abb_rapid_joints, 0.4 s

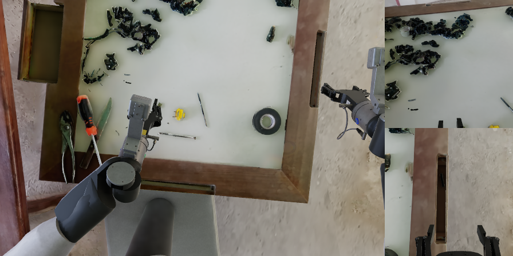R joints -5 78 -8 -83 87 49 -9, 424 -552 97, 42 -8 -91, -19 -98 0, 70. L joints -14 10 56 -98 -50 41 51, 433 -49 53, 68 -22 -70, -32 -95 -2, 22. Camera 379 -132 965, -3 -3 -100, -9 -100 3
T_ROB_R: MoveAbsJ [-5.2,78.1,-8.4,-83.1,87.1,49.3,-9.0], vmax, fine, tool0;
T_ROB_R: g_MoveTo 69.5;
T_ROB_L: MoveAbsJ [-14.4,10.2,55.6,-97.7,-50.5,40.6,51.0], vmax, fine, tool0;
T_ROB_L: g_MoveTo 22.0;

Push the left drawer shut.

T_ROB_R: g_MoveTo 70.4;
T_ROB_L: MoveAbsJ [-11.7,10.9,51.2,-97.3,-49.2,34.7,56.7], vmax, fine, tool0;
T_ROB_L: g_MoveTo 23.3;
